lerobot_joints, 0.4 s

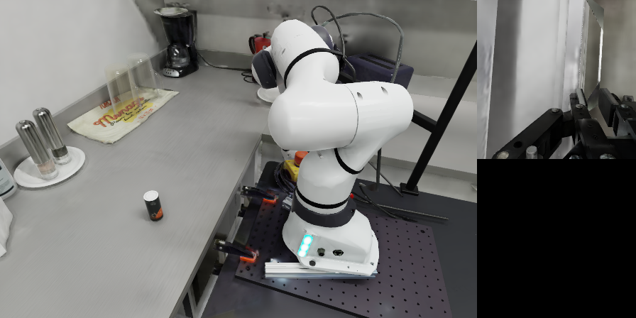R joints -59 77 -24 -101 -108 179 45, 439 3 -215, 20 -36 -91, -98 -5 -19, 21. Camera -485 25 682, 74 25 -62, 32 -95 0
{"j1.pos": -58.6, "j2.pos": 77.4, "j3.pos": -24.4, "j4.pos": -101.4, "j5.pos": -108.3, "j6.pos": 179.4, "j7.pos": 44.8, "grip.pos": 24}

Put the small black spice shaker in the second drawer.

{"j1.pos": -50.8, "j2.pos": 65.1, "j3.pos": -25.2, "j4.pos": -111.2, "j5.pos": -103.0, "j6.pos": 176.1, "j7.pos": 47.2, "grip.pos": 24}
